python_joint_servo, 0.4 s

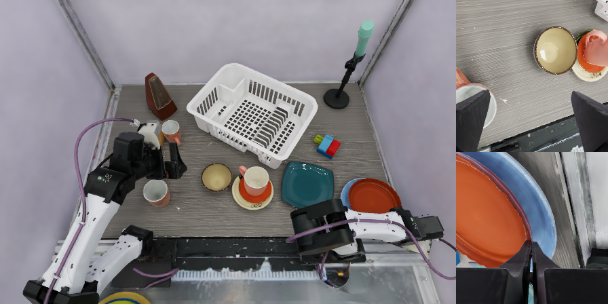R joints -85 50 24 -45 -16 31, 78 -440 52, 30 -29 -91, -86 33 -39, 2. L joints -17 47 54 -49 8 -16, 210 203 227, 65 -36 -67, -20 -93 31, 89. Camera -168 14 966, 50 2 -87, 0 -100 -2
right.servo_j([-1.486, 0.866, 0.417, -0.793, -0.282, 0.543])
right.gripper.move(0.002)
left.servo_j([-0.300, 0.823, 0.938, -0.858, 0.147, -0.284])
left.gripper.move(0.089)

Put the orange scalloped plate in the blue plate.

right.servo_j([-1.477, 0.878, 0.374, -0.772, -0.271, 0.557])
right.gripper.move(0.000)
